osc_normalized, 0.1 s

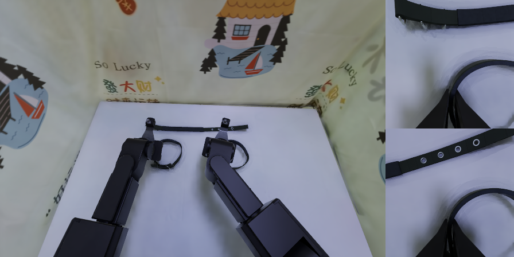R 471 -67 28, 40 -10 -91, -26 -96 -1, 7. L 473 177 22, 38 -5 -92, -14 -99 0, 7. Base. Camera 217 23 630, 50 1 -87, 0 -100 -1

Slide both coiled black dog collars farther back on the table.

[-0.010, 0.013, -0.017, 0.026, 0.009, -0.014, 1.00, 0.001, 0.001, -0.007, 0.000, 0.000, 0.000, 1.00, 0.000, 0.000, 0.000]
